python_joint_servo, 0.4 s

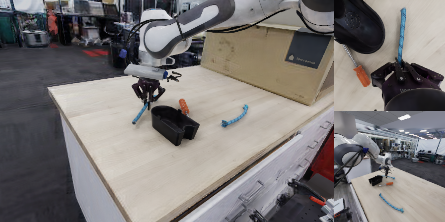R joints -7 48 26 -80 -20 122 72, 708 170 24, -2 4 -100, 78 63 0, 13. Camera 103 558 390, 69 -56 -47, -59 -80 9
arm.servo_j([-0.114, 0.842, 0.458, -1.394, -0.345, 2.123, 1.262])
arm.gripper.move(0.013)

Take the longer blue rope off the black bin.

arm.servo_j([-0.086, 0.854, 0.432, -1.378, -0.379, 2.135, 1.268])
arm.gripper.move(0.000)
